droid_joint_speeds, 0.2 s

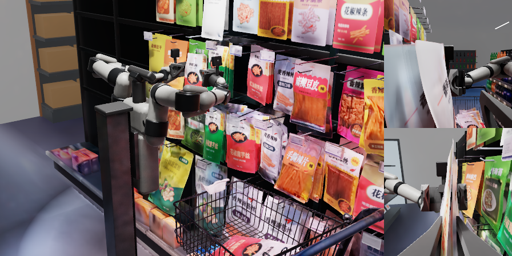R joints -79 100 -67 -141 102 -16 -57, 339 -47 1325, 7 97 21, 100 -7 -2, 15. L joints -90 90 -86 -131 109 -26 -68, 336 57 1332, -3 -92 39, -100 4 0, 69. Torso joints 599. Base. Camera -878 -1588 1768, 56 75 -34, 80 -60 0

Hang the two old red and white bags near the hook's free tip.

[0.01, 0.09, -0.01, 0.05, 0.03, 0.01, -0.13, 0.94, 0.01, 0.00, 0.00, 0.00, 0.00, 0.00, 0.00, 0.22, 0.000, 0.000, 0.000, 0.00]
